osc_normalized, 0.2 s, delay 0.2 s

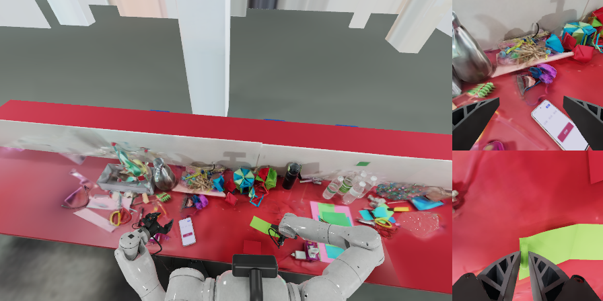R 359 -245 66, 16 -8 -98, 43 90 0, 9. L 360 421 225, 76 -29 -58, -38 -92 -3, 90. Camera -61 77 1279, 66 2 -75, 4 -100 1

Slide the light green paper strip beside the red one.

[0.001, 0.018, -0.002, 0.000, -0.006, 0.086, 0.93, 0.000, 0.000, 0.000, 0.000, 0.000, 0.000, -1.00]
